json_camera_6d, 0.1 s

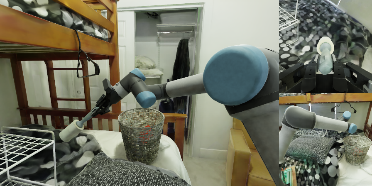R -223 94 735, -77 63 10, -30 -51 81, 25. Camera 592, -1 -98 -20
{"arm": {"position": [-0.223, 0.094, 0.735], "rotation": [-0.559, -0.591, -0.581, -0.304, -0.506, 0.807], "gripper": 0.025}}

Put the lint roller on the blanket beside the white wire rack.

{"arm": {"position": [-0.314, 0.158, 0.698], "rotation": [-0.514, -0.611, -0.602, -0.330, -0.507, 0.796], "gripper": 0.000}}
